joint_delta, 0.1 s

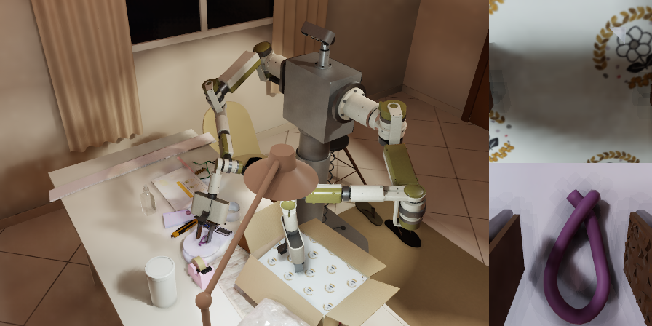R joints -21 104 -48 -126 -60 -137, 622 76 57, 38 19 -91, 45 -89 0, 41. L joints 10 38 -94 -92 91 -17, 443 416 119, -20 -3 -98, -41 -90 11, 66. Camera 1218 1230 1292, -47 -68 -56, -83 56 0

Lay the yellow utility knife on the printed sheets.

R529485466520479512499 L461500491474528491501
